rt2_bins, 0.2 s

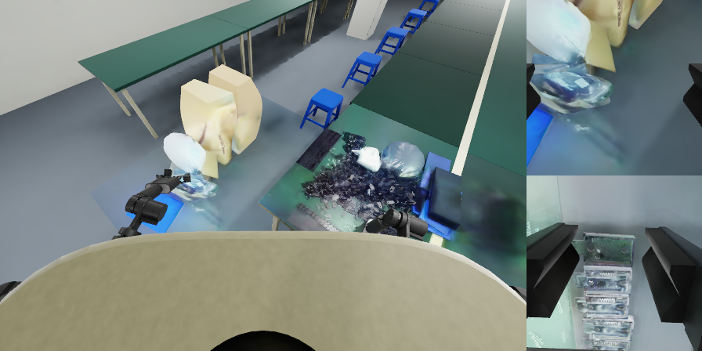R 326 -428 17, 0 1 -100, -76 65 0, 38. L 608 416 186, 75 2 -66, 1 -100 -3, 78. Base. Camera 120 0 936, 54 0 -84, 0 -100 0

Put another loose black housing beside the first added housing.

0 129 128 133 128 127 129 126 128 128 128 128 128 128 0 128 128 128
